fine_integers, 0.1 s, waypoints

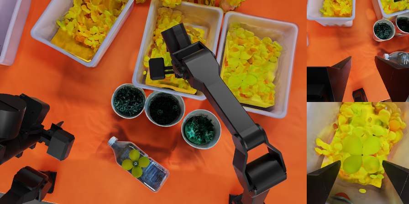R 406 -65 95, 31 7 -95, 23 -97 1, 84. L 185 243 223, 43 -16 -89, -34 -94 1, 46. Camera 156 -6 842, 17 1 -99, 12 -99 1
40571,-6458,9540,-30518,-3508,-4929,8354,18520,24285,22329,29259,-5111,7065,4611

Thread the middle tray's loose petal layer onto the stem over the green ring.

40593,-6444,9374,-30542,-3455,-4918,8576,18490,24381,22284,29212,-5222,6984,4629
